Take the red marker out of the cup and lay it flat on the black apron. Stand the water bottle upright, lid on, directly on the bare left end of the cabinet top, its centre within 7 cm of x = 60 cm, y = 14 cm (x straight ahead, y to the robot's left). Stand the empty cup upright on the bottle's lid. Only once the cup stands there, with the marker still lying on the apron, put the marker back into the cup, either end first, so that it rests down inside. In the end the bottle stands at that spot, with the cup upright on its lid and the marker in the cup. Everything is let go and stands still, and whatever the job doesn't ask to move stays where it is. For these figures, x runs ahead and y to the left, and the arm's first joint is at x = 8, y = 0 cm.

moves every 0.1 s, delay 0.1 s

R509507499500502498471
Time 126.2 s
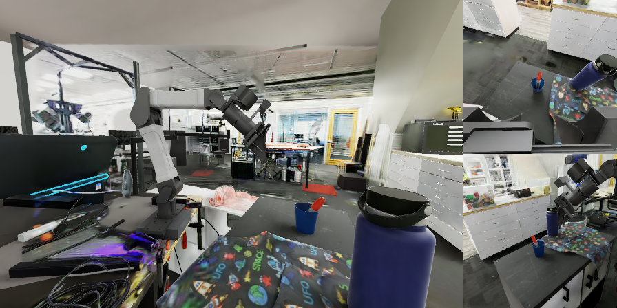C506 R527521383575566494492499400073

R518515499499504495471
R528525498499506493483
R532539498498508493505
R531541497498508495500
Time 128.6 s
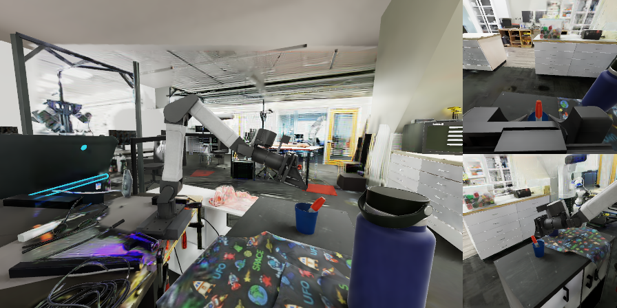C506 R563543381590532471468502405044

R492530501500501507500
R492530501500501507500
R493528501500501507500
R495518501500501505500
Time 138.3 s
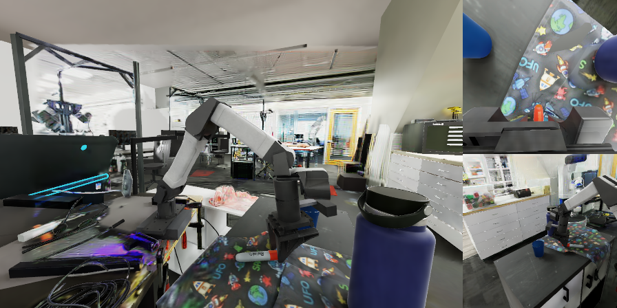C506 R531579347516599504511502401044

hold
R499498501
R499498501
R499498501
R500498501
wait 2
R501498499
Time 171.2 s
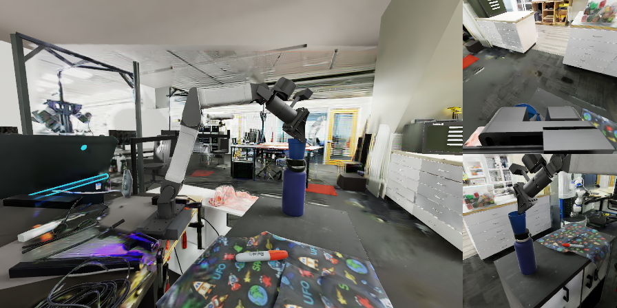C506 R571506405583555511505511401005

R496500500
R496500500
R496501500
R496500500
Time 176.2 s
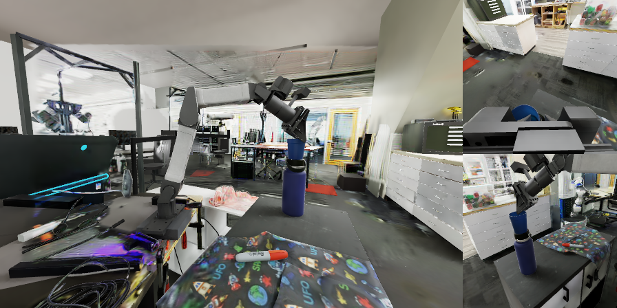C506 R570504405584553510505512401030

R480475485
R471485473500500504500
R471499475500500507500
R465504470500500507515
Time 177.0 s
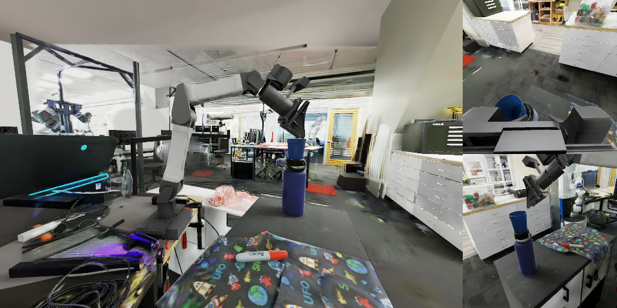C506 R561501392582557508503510401044

R471521483500496506500
R475521481500497505500
R477517480499497503500
R478513481499497501500
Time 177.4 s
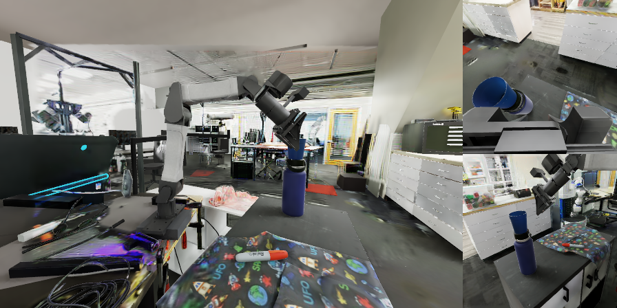C506 R554513386575566509503510401044

R479512480499497500500
R481512479499496500500
R482512480499496500500
R482514480498496501500
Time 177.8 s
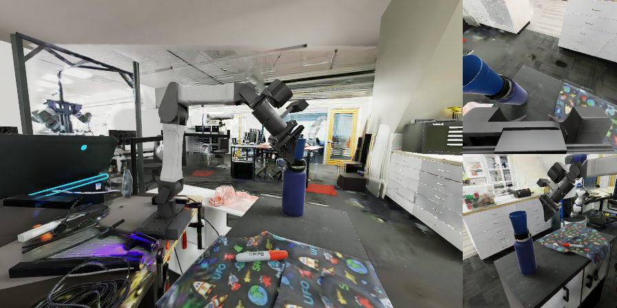C506 R547523379570571509504509400044

R481516480498496501500
R482513482498497500500
R482514480498497500500
R483515479498497500500
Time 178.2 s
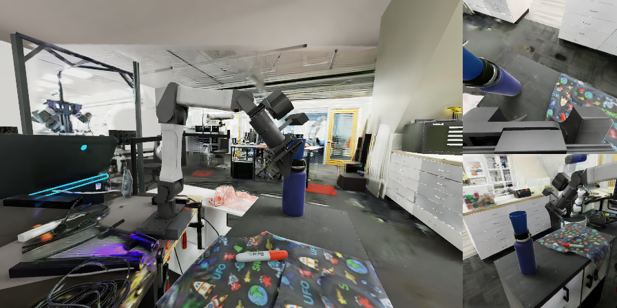C506 R541533372564577509505508400044

R484513480498497500500
R484515479498497501500
R484517479498497501500
R485518480498497501500
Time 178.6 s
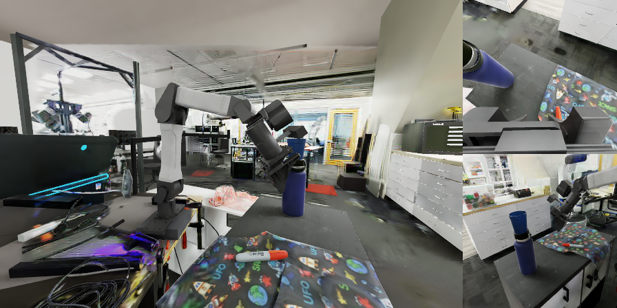C506 R536542366559580509506506400044

R483522479498497502500
R484524478498497503500
R486524479498497503500
R486528478498497504500
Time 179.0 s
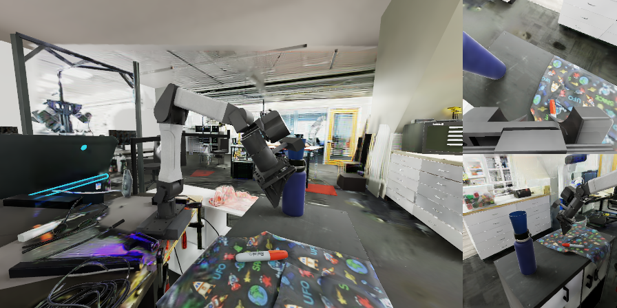C506 R530550359555583507507504400044

R486531479499497505500
R485531480499497505500
R490522485500498503500
R492517487500498502500
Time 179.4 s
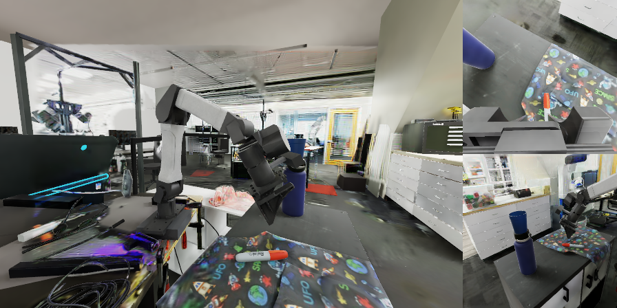C506 R525559353549587507509503400044

R494514488
R494515489500499501500
R493515490
R494513492501499502500
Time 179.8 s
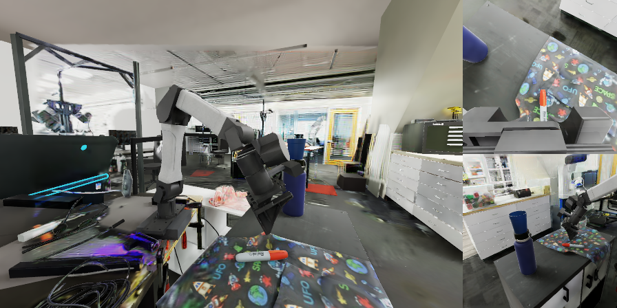C506 R523563350547588506511502401044

R495511492
R495510493
R495510493501500501500
R495510494
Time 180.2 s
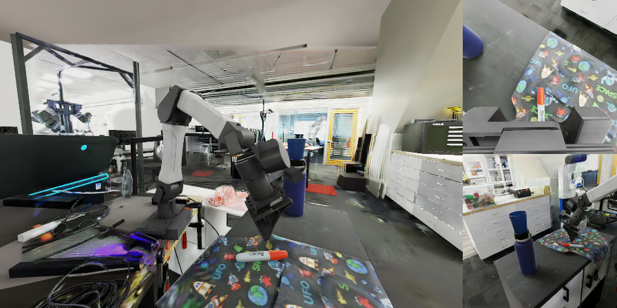C506 R521566348546589506512501401044

R496509495
R496507496
R497505497
R498504497
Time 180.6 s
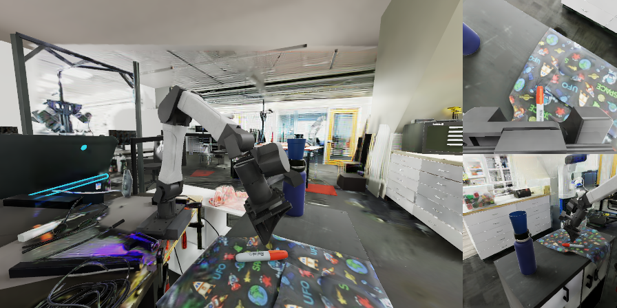C506 R521567347545589506512501401044

R498503498
R498504498
R498503499
R499502500
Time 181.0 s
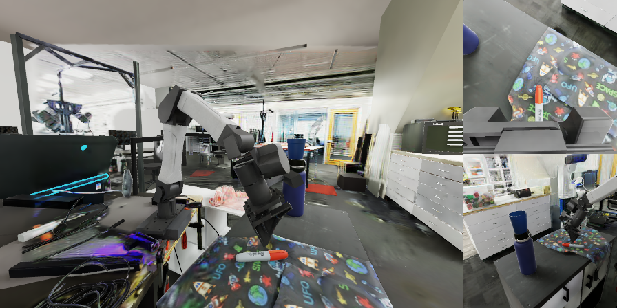C506 R520568346545589506511501401044

hold
hold
hold
hold
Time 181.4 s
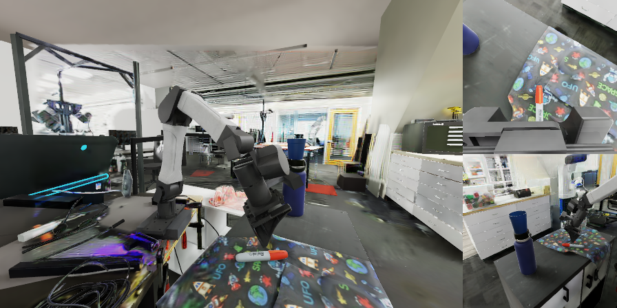C506 R520568347545589507511502401044

R507502500
R515504500
R525508501
R533505500
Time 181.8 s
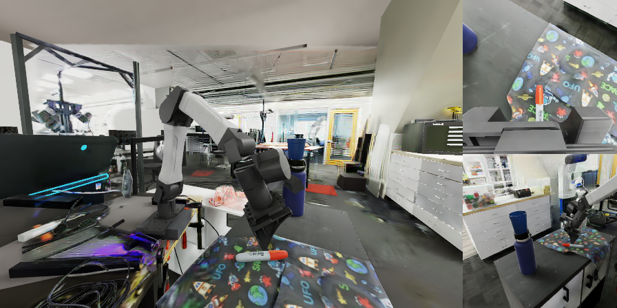C506 R520571347543590509511504401044

R534497499497500497500
R531496497496501497500
R525498495496502497500
R521501495496502498500
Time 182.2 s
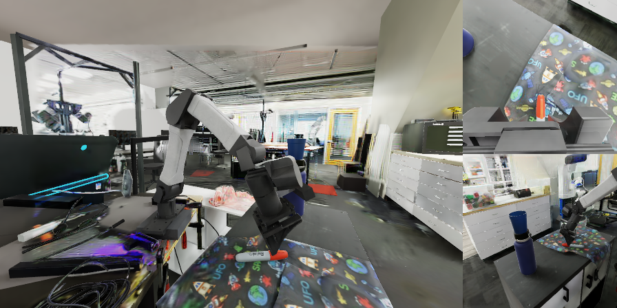C506 R527575348543590511513506401044

R516503496496502498500
R514501496496502498500
R513500495496502498500
R510502496496502499500
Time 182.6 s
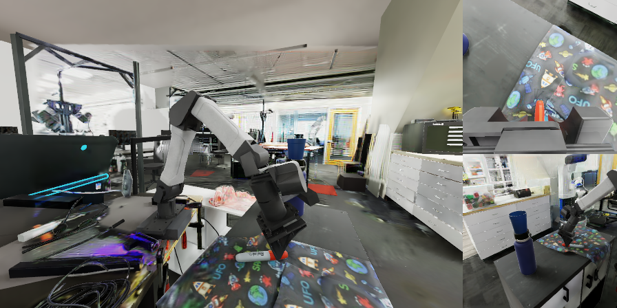C506 R530577348544589511513505401044

R508504497497502500500
R507503498497502500500
R506502499497502500500
R505501499497502500500
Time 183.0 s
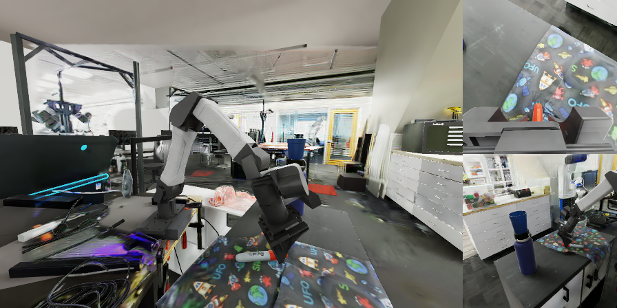C506 R531579347545589510513505401044

R504501500497502501500
R502502501498502501495
R501502501498502502495
R501502501498502502491
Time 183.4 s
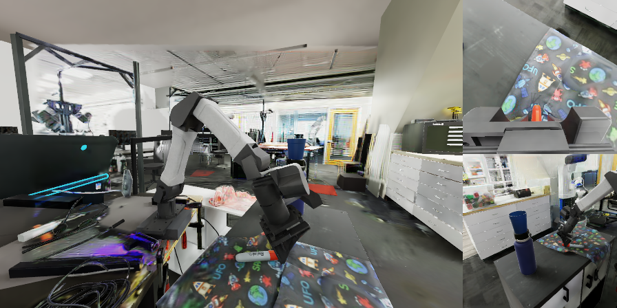C506 R532579346546588509513504401039

R500502502498502502491
R501501502498502502491
R501501501498501501491
R500501500499501501491
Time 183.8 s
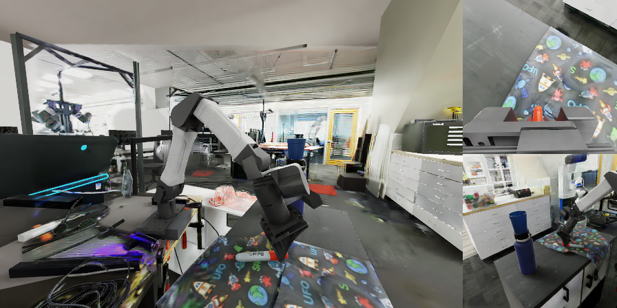C506 R532579347545589508512503401024

R499500499499501501491
R499500499500500501491
R499500500500500500495
R500500500500500500492
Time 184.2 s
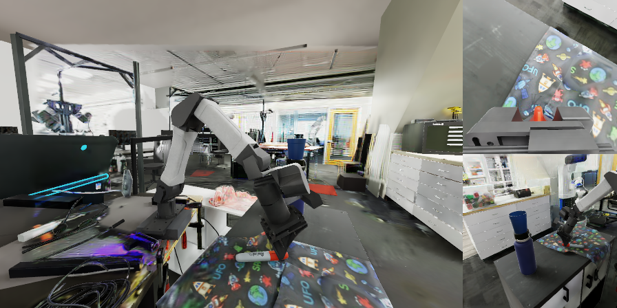C506 R532579347545589507512502401018

R500488500500500500495
R500476500500500500495
R501457502500500498505
R503438504501499496500
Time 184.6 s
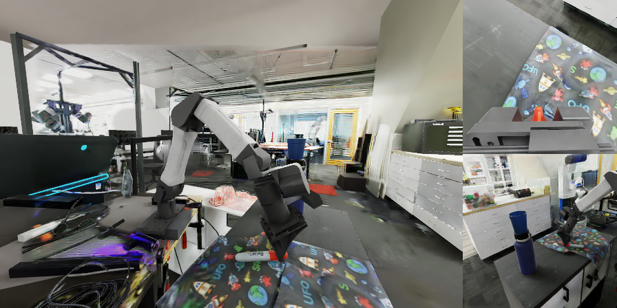C506 R532579347544590507511503401017

R508423510501499490500
R512414515501499485500
R514416525503498480500
R515421533505497477500
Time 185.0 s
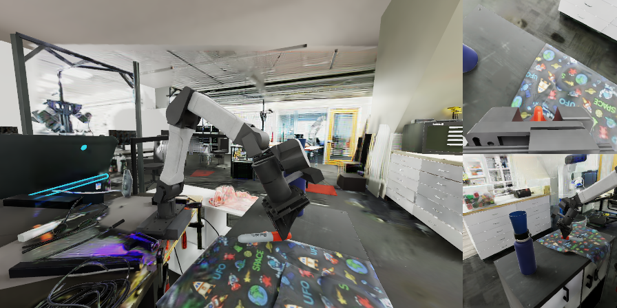C506 R534563347550586505511500401017

R516425537506497475500
R517426538507497473500
R519428537507497472500
R520429536506497471500
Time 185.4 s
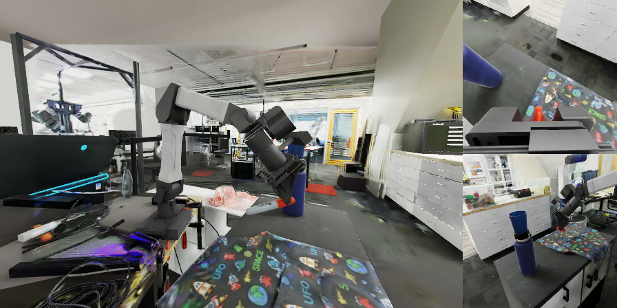C506 R539544356567574508511501401017

R521428536506497470500
R520426536505497469500
R520424535505497468500
R519422534505497468500
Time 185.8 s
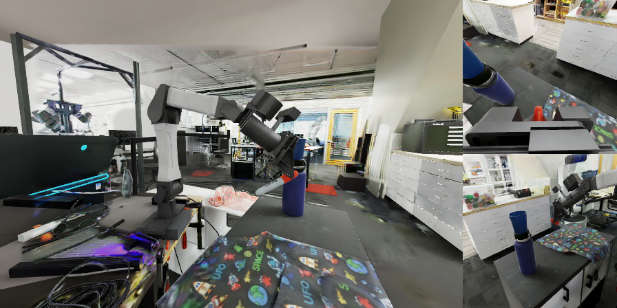C506 R545528366583555511512502401017

R518421534505497468500
R517420534504497468500
R516420533504497468500
R514419531503498468500
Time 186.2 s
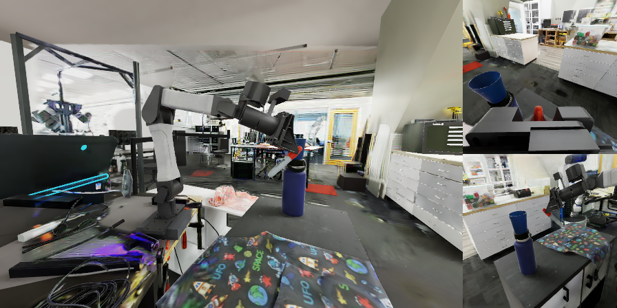C506 R551511376594531516515503401017

R512418528503499468500
R510418527503500468500
R509416527503501468500
R508414526504501467500
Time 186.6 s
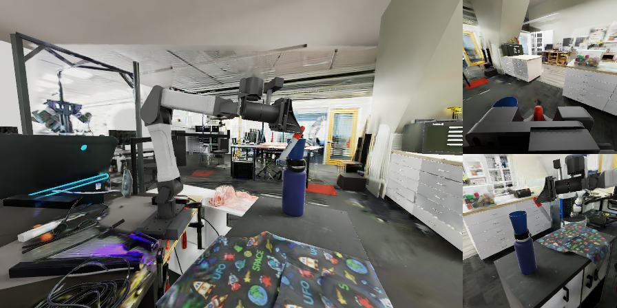C506 R558495386598507519519503402017

R503429516503501474500
R506433517502502476500
R511436520502502477500
R516443531502501479500
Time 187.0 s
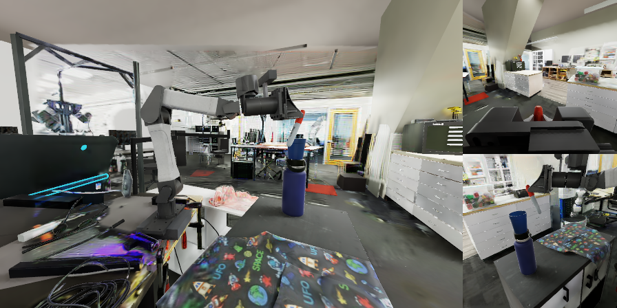C506 R561481393597487519519501402017

R515452533502501482500
R511460525501502486500
R508465517500503488500
R506468511500503490500
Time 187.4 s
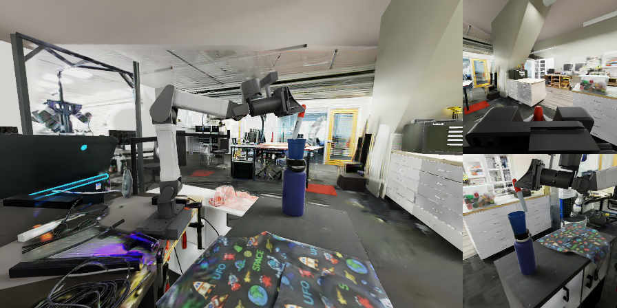C506 R568475406595476520521502402017

R505470510499503491500
R503473509499503492500
R502475508499502493500
R500475505499502493500
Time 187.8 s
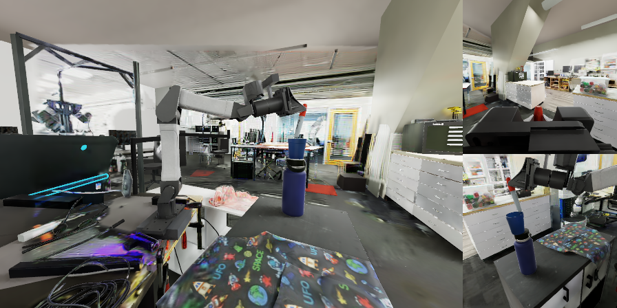C506 R571474410595474519520502402017

R500475504498502493500
R500475505498501493500
R500475506498501493500
R500476505499501493500
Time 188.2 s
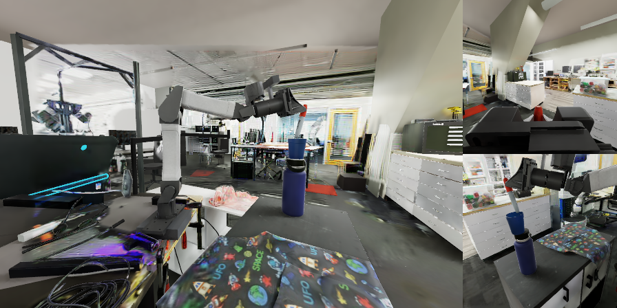C506 R572474413595474518519502402017

R498476502499501493500
R497476500499501493500
R496475498499501493500
R496475499498501493500
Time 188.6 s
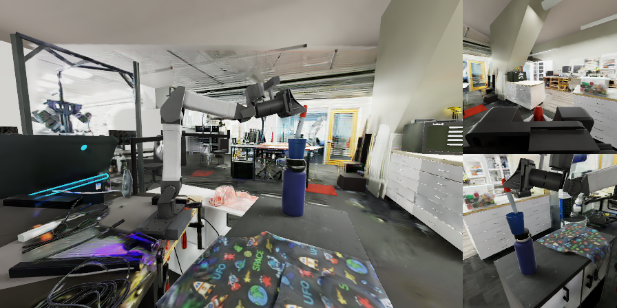C506 R573474414595474518519502402017

R496475499498500494500
R496475499498500494500
R496478499499500494500
R497488500499500497500
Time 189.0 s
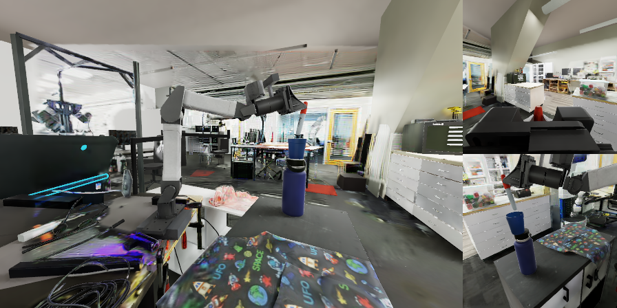C506 R573470413594470517518500402017

R498496500
R498498500
R498498501
R498498501
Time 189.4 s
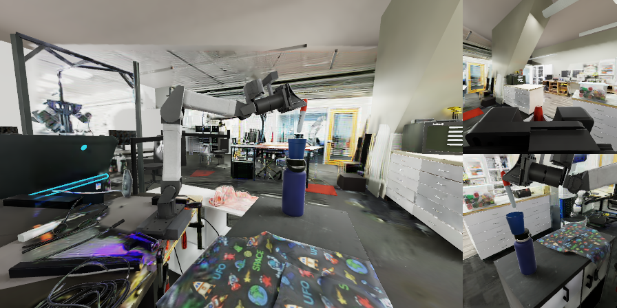C506 R573468413593469517518499402017

R498498501
R498499501
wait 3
R500508500500500503500
R502517501499500506500
R504531501498500510500
R506544502498499515500
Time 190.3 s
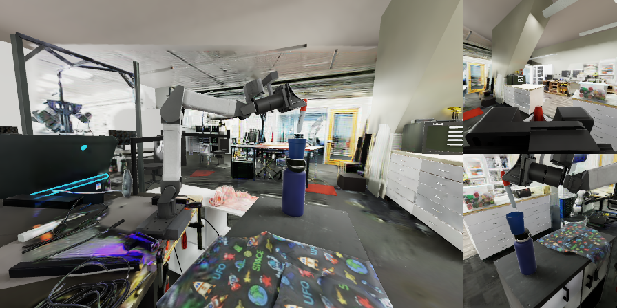C506 R573468414594469518518499402017

R508553502497499517500
R509557502497500518500
R508554502498500516500
R508556502498500515500
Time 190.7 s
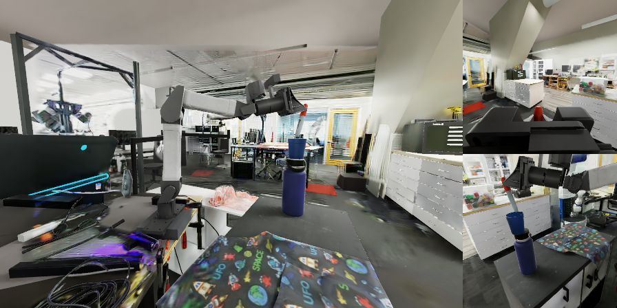C506 R573474414596477518518499402017

R508556502498500515500
R508555502498500514500
R508550502498500513500
R508549501498500512500
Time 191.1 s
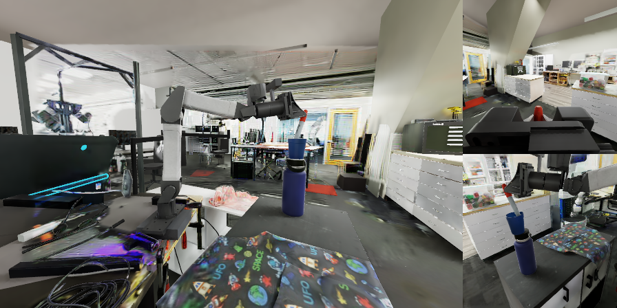C506 R574479414597483518519499402017

R508549501498500512500
R508549501498500511500
R508549501498500511500
R507549501498500511500
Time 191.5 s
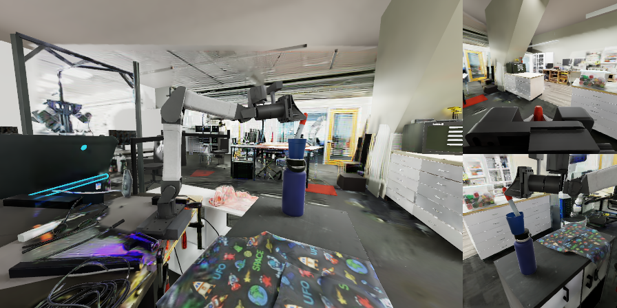C506 R574482414597485519519500402017

R507544501499500510500
R506540501499500509500
R506537500499500508500
R506536500499500508500
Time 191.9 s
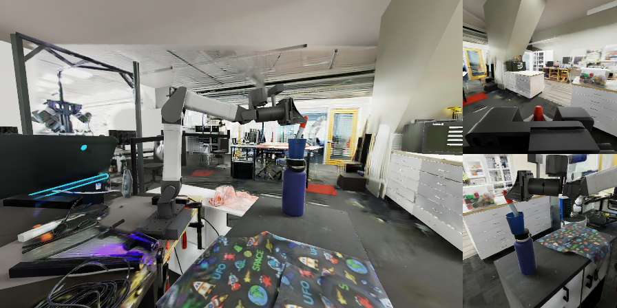C506 R574485414597488519519500402017

R506535500499500508500
R506534500499500508500
R505531500499500507500
R503521500499500505500
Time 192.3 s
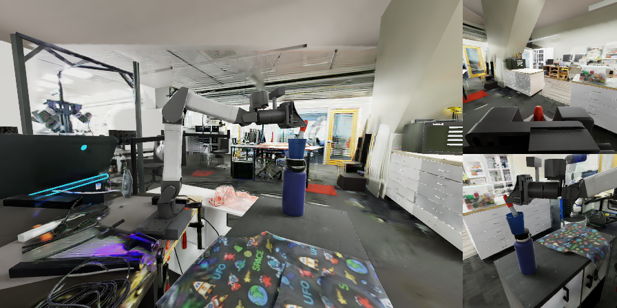C506 R575490414598492519519500402017

R501508499
R500498499
R499495499
R499496499
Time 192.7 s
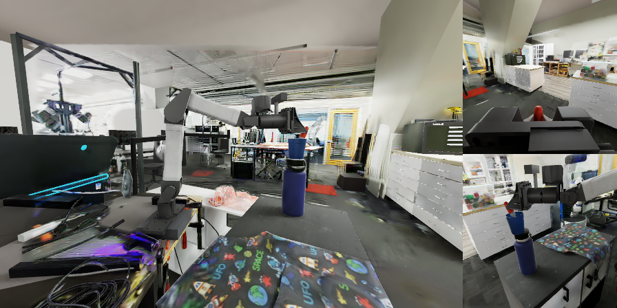C506 R576495415598496519519500402017

R499496499
R499496500
R499496500
R499496500
R499496500
R499496500
R499495500
R499495500501500499540
R499494500501500499540
R500494500501500499540
R500493500500500499525
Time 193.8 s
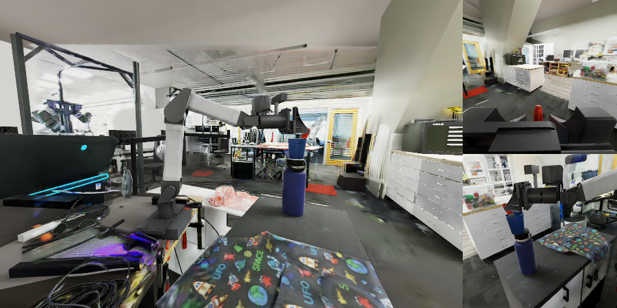C506 R576495415598496519519500402057

R490492499500500499510
R481490497
R467488494
R455488492
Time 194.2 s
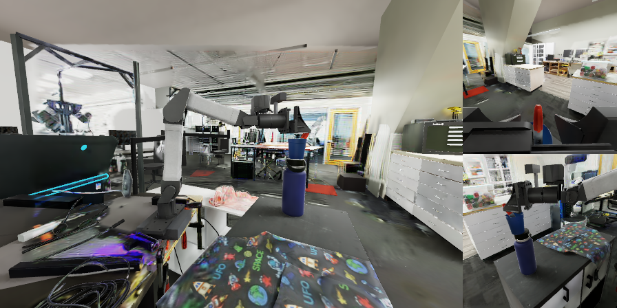C506 R574495414598496519519500402074

R463492493
R466496494
R470503494
R470510495500500503500
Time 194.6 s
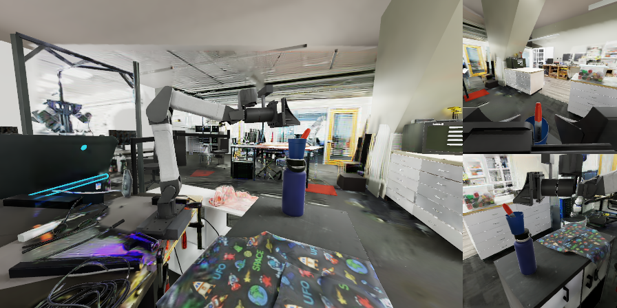C506 R562488412598492519519500402074

R478509496
R481506497
R483506497
R483508497
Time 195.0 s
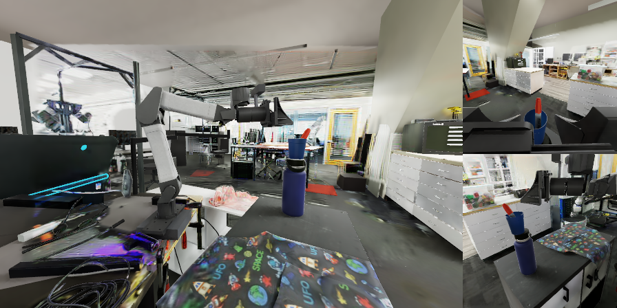C506 R555488411598492519519500402074

R484507497
R486507498
R487508498
R488509498
